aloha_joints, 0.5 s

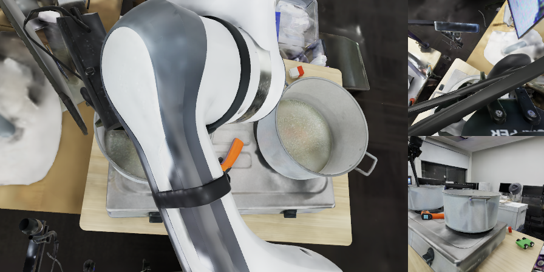R joints 14 -3 -1 -90 30 84 80, 480 249 473, -17 46 -87, 91 42 5, 34. Camera 306 200 983, 24 -24 -94, -5 -97 23
[0.245, -0.061, -0.025, -1.570, 0.518, 1.472, 1.395, 0.38]

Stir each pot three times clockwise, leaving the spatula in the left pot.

[0.225, -0.049, -0.029, -1.580, 0.386, 1.590, 1.448, 0.00]
